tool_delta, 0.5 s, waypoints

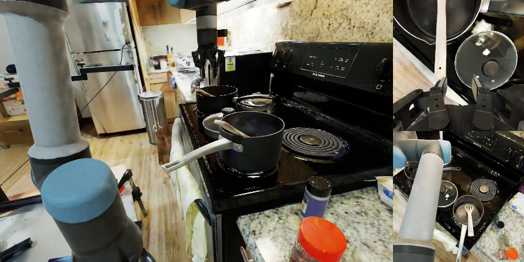R 36 136 772, -2 100 -7, 84 -2 -55, 40. Camera 404, -3 44 90, 100 8 0

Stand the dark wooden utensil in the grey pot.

R516460493502508498501
